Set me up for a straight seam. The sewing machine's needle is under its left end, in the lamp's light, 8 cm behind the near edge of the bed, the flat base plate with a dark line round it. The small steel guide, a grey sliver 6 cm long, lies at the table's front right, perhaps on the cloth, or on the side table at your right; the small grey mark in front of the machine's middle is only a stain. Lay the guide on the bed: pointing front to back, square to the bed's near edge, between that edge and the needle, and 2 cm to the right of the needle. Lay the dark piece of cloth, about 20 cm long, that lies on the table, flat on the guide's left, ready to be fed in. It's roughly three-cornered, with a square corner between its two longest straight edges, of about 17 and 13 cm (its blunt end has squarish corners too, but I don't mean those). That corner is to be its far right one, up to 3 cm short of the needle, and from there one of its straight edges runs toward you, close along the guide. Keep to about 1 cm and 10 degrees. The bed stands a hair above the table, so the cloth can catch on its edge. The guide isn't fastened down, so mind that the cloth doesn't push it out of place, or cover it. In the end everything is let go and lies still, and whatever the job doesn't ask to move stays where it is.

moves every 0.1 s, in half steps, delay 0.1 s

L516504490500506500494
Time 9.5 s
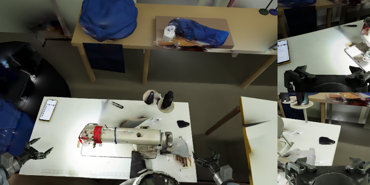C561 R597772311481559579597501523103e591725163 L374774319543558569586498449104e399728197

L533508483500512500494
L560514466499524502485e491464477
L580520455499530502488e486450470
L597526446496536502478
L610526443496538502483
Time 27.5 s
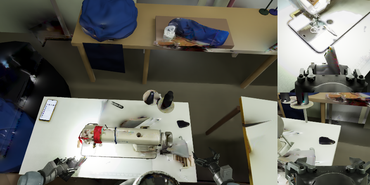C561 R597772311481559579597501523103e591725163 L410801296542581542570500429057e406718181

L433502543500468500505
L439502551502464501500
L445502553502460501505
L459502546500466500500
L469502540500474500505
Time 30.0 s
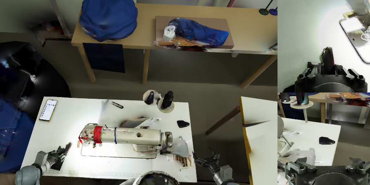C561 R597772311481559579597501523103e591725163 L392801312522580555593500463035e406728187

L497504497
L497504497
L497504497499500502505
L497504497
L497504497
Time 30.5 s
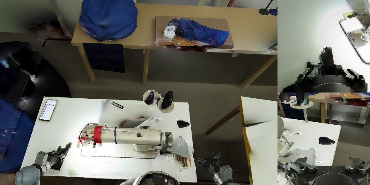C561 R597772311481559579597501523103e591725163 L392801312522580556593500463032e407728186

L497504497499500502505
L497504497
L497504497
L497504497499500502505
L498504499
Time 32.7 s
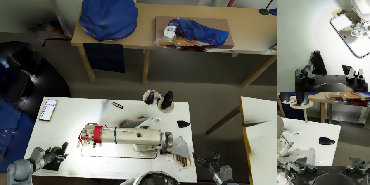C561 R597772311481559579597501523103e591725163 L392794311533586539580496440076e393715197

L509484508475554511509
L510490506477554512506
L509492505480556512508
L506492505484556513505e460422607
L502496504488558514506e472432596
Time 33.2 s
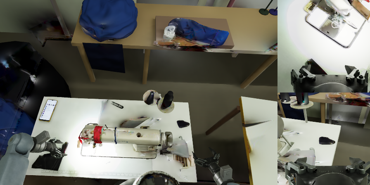C561 R597772311481559579597501523103e591725163 L394791312534594504544489411088e376697222

L505498504491560511500
L502500504495560509505
L500500503498560509500
L502500501499560507500
L502500501500560506500
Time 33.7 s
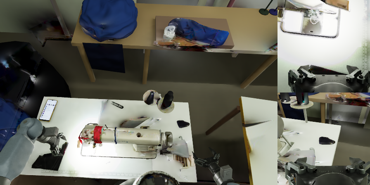C561 R597772311481559579597501523103e591725163 L394792313522597486493487401094e373685240

L499500502502560504500
L502502501502560501500
L503502503503560500500
L500502503503562500500
L502502501504562498500
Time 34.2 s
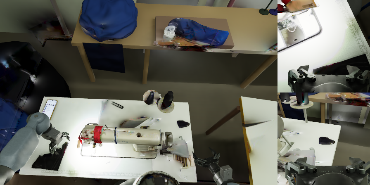C561 R597772311481559579597501523103e591725163 L392792313510597480443489419094e373682247

L503502503504560498500
L502502501503560497500
L503504503503558500500
L504502501501536496500
L508500499498538493500e574290645
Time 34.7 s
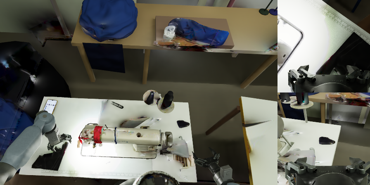C561 R597772311481559579597501523103e591725163 L391794314500598480413491452094e376676254

L500502503499556492500e625234706
L460482492498572496500e632246689
L421466476497578500500e621298633
L421462470496582499500e596360585
L441468471493584496500e567414554
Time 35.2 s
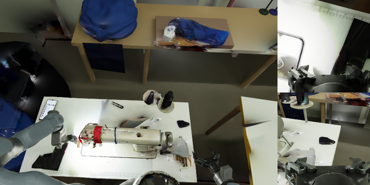C561 R597772311481559579597501523103e591725163 L393797317498599483400497494094e387654275

L470482477491572495500e546452539
L490494487493552496500
L501500496497532497500
L505502494497520497500e539482538
L504500495496510499500e537482536
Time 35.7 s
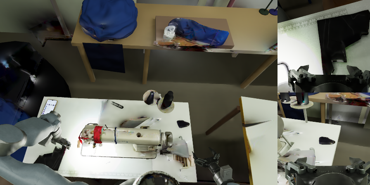C561 R597772311481559579597501523103e591725163 L388796315493598482407500536094e395644283

L501498496
L503502497
L504500498
L506500500
L506498500
L504498501
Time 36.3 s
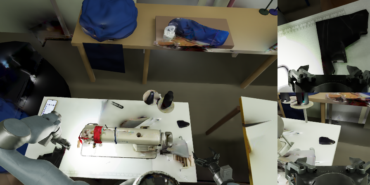C561 R597772311481559579597501523103e591725163 L388796315492598480407500538094e399642287

L503500500
hold
hold
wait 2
L487502494502498501500
L472504490500494500500
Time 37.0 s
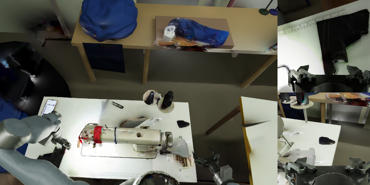C561 R597772311481559579597501523103e591725163 L388796315492598480407500537094e400643287

L468512486500494500495e519498521
L468516491502494501495e529500534
L479520490499498502494
L488524493
L497524497e515514528
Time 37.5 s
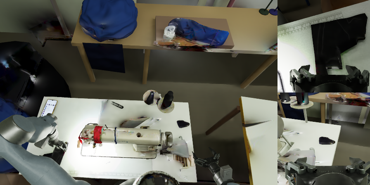C561 R597772311481559579597501523103e591725163 L383800312493598480406500534088e402644291

L497522500e520514530
L494512498499500502495
L497506497500498500495
L499500502500500500490
L497500500500500500490
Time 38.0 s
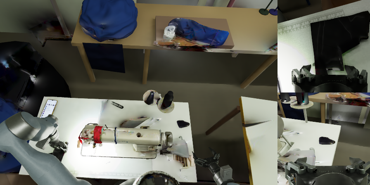C561 R597772311481559579597501523103e591725163 L383803312493598480406500534082e404646295

L497500500500500500490
L498500499500500500490
L500500500500500500490
L500500500500500500490
L500500500500500500490
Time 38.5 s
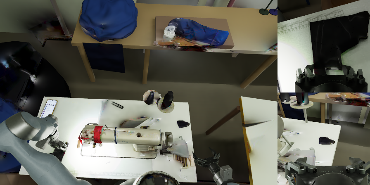C561 R597772311481559579597501523103e591725163 L382803312493598480406500534069e404646295

L500500500500500500490
L500500500500500500495
L500500500500500500495
L500500500500500500495
L500500500500500500505
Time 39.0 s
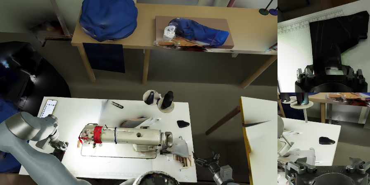C561 R597772311481559579597501523103e591725163 L382803312493598480406500534068e404646295

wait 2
L508498499500492500500
L517496499500486500500
L533494501501476498500
L543494505500468497500e521490515
L550496506500462497500e529492522
L548498501498458499500
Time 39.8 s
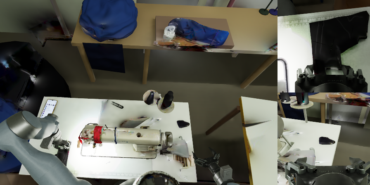C561 R597772311481559579597501523103e591725163 L391801313499598480400501510068e406645296

L546500494500456497500
L545500499501458496500
L533498499501458496500e512496507
L520498498501456496500e512496507
L505500494500456497500
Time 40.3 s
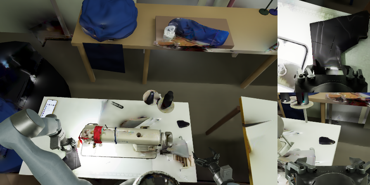C561 R597772311481559579597501523103e591725163 L401801313512598482405506469068e407644297

L499500492498456499500
L497500495500456500500
L497498500500456500500
L498498499500456500500
L498498499500456500500
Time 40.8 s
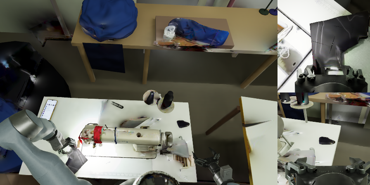C561 R597772311481559579597501523103e591725163 L401802312519598488425506434068e407643296

L498498499499456502500
L497500497497456503500
L498498499496456502500e483496480
L500498497495456503500e478496474
L503498503496462502500
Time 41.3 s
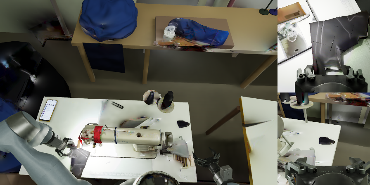C561 R597772311481559579597501523103e591725163 L400802311520598494458502409068e405643294

L506498502496468502500
L502498501497476500500
L501498498497484500500e486500486
L499498502499492502500e487500487
L503498505
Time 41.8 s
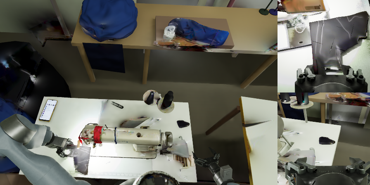C561 R597772311481559579597501523103e591725163 L401802311520598495476499403068e403643291

L505498504
hold
hold
hold
hold
hold
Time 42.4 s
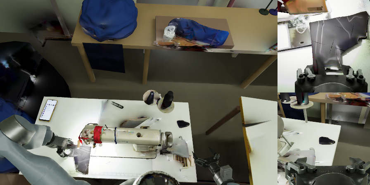C561 R597772311481559579597501523103e591725163 L401802312520598495476500403068e402642291

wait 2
L507500501
L514500502
L517500501
L517500501
L510500501
Le494502495
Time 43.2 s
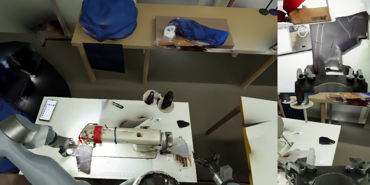C561 R597772311481559579597501523103e591725163 L405802312520598495476500403068e403642291

Le494502495
hold
hold
hold
L498502499500502500518
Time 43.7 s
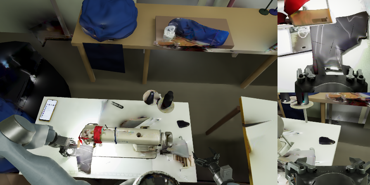C561 R597772311481559579597501523103e591725163 L405802312520598495476500403068e403642290

L498500499500502500518
L500500500501500498513
hold
hold
hold
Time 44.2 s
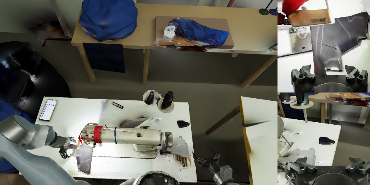C561 R597772311481559579597501523103e591725163 L405802312520598495476500403085e402641289

hold
L494484498
L491466495
L483454473498488493500
L479448456496476489500
L469454440496468486500e463474419
L474458441499468483500e458482410
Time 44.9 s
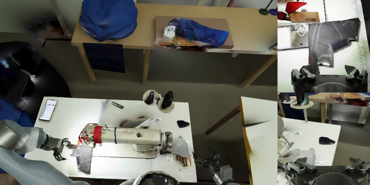C561 R597772311481559579597501523103e591725163 L400791305527596497489500401085e400636281

L482472453500474487500
L485480472501482493500
L496490486500492494500e486498470
L498498496e488502477
hold
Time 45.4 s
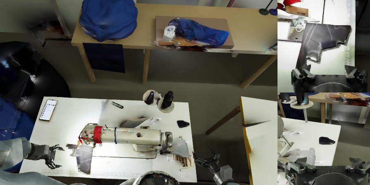C561 R597772311481559579597501523103e591725163 L397787297535594501503500400085e395633270

hold
hold
hold
hold
hold
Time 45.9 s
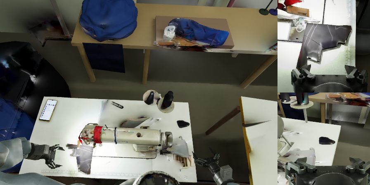C561 R597772311481559579597501523103e591725163 L397787298535594501503500400085e395634269

hold
hold
hold
hold
hold
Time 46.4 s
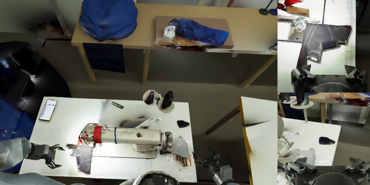C561 R597772311481559579597501523103e591725163 L397787298535594501503500400085e395634269

hold
hold
hold
hold
hold
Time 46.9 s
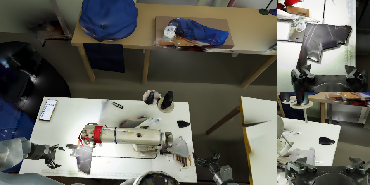C561 R597772311481559579597501523103e591725163 L397787298535594501503500400085e395634269

done
